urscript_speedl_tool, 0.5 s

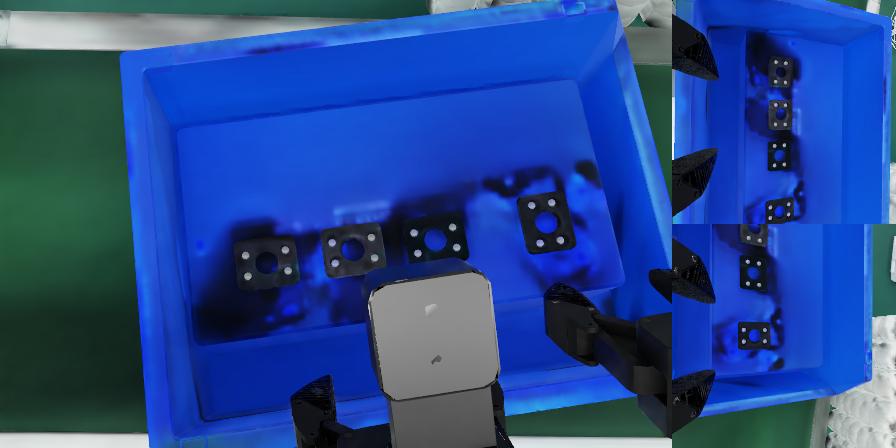R 212 513 85, -6 87 49, 99 -1 14, 67. L 41 489 16, -7 90 44, 99 0 14, 68. Camera 712, 2 97 25, 100 -2 0

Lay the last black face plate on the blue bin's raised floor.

speedl(in_tool([-0.043, -0.002, -0.073, 0.01, -0.11, 0.01]), a=5) # right
rq_move(68) # right
speedl(in_tool([0.000, 0.000, 0.000, 0.00, 0.00, 0.00]), a=5) # left
rq_move(68) # left
